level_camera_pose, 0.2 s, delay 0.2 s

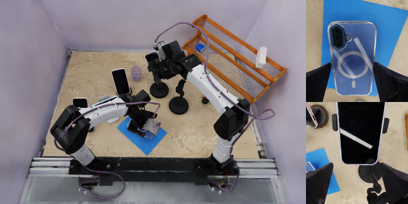R 55 728 545, -34 76 56, 86 1 50, 89. L -45 902 343, 39 90 -18, -51 5 -86, 75. Camera 957, 1 88 48, 100 -1 0
R514682386466576556586501550089 L489725336539590482449505414075

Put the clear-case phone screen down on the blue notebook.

R514682386467576556587501550089 L486726332536590477449498414062
